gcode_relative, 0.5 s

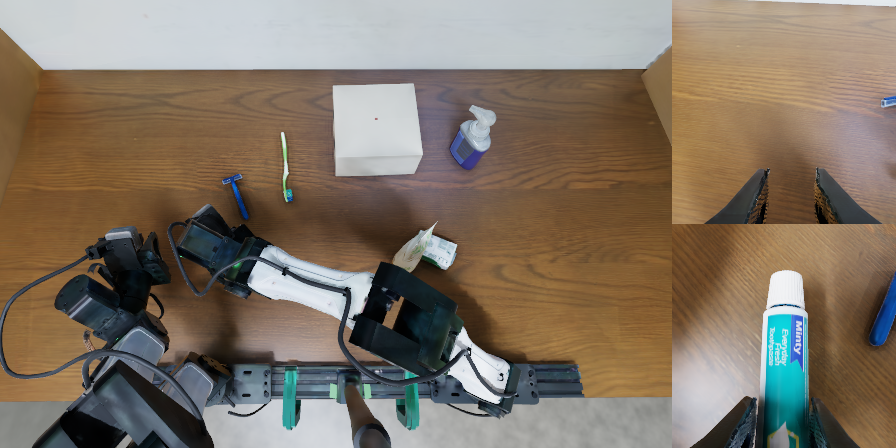R 264 250 66, 42 37 -83, 69 -72 3, 26. L 265 395 109, 91 13 -39, 14 -99 0, 24. Camera 62 31 792, 32 0 -95, 0 -100 0

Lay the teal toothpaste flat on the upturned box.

T1 G91 G1 X47.0 Y-51.9 Z37.2 A0.0 B-0.2 C-7.6 S15.4
T2 G91 G1 X0.0 Y0.0 Z0.0 A0.0 B0.0 C0.0 S23.8
